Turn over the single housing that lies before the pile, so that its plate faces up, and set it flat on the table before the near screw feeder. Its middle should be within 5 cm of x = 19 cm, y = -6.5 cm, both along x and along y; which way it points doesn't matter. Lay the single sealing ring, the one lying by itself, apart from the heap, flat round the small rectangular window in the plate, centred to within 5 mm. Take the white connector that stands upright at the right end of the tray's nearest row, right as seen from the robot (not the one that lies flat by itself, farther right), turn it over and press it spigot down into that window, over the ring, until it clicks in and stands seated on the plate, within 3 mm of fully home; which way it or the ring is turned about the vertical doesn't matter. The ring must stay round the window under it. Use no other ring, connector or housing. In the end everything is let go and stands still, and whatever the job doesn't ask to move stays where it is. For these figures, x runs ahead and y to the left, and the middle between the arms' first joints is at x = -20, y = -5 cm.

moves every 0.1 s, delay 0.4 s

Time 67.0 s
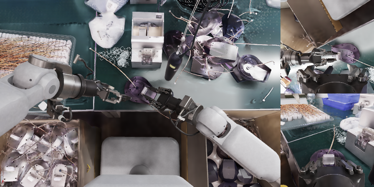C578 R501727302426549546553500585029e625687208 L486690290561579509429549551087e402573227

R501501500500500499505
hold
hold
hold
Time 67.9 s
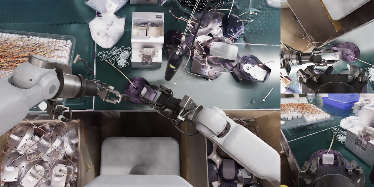C578 R501728302426550546553501585049e627685209 L486690290561579509429549551087e402573227

R515478490
R514480491
R513481491e512456495
R510487493e509464498
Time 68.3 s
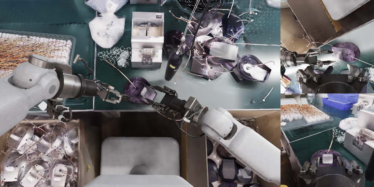C578 R505723300426550546553501585049e630678207 L486690290561579509429549551087e402573227

R506492495
R502496498
hold
hold
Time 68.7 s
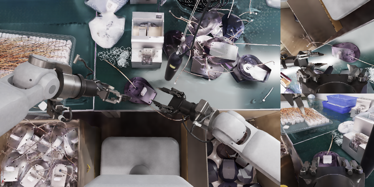C578 R511715296426550546553501585049e635663204 L486690290561579509429549551087e402573227

hold
hold
hold
hold
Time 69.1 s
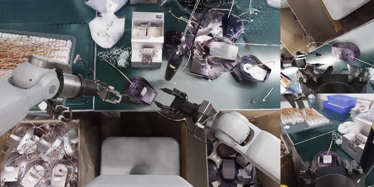C578 R512714296427550546553500585049e636658204 L486690290561579509429549551087e402573227

hold
hold
hold
hold
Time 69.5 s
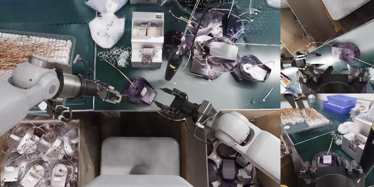C578 R512713296426550546553500585049e636658204 L486690290561579509429549551087e402573227

hold
hold
hold
hold
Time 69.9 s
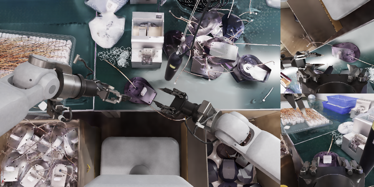C578 R512713296426550546553500585049e636658204 L486690290561579509429549551087e402573227

done
